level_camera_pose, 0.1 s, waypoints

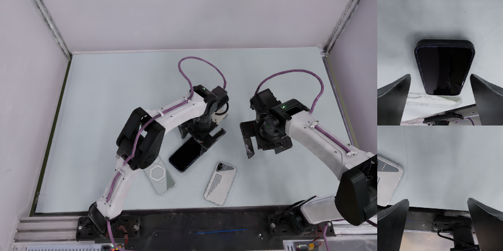R 225 859 377, -3 98 18, 99 0 17, 88. L 1 938 446, -2 100 -1, 71 1 -70, 88. Camera 972, -2 87 48, 100 2 0
R556715344497598518599500517088 L500735361498600499571501430088

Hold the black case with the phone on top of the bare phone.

R556715344497598518599500516088 L501736362498600500572501430088
